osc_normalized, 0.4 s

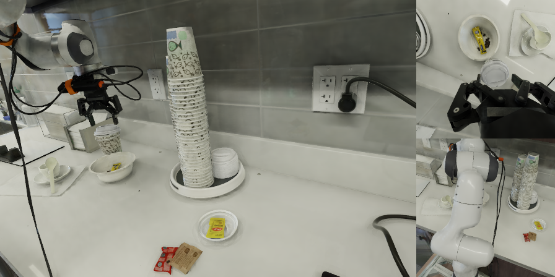R 596 357 154, 0 0 -100, -57 82 0, 88. Camera 215 -515 423, 67 64 -39, 65 -75 -11

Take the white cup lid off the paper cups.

[0.001, -0.001, -0.043, 0.000, 0.000, 0.000, -0.99]
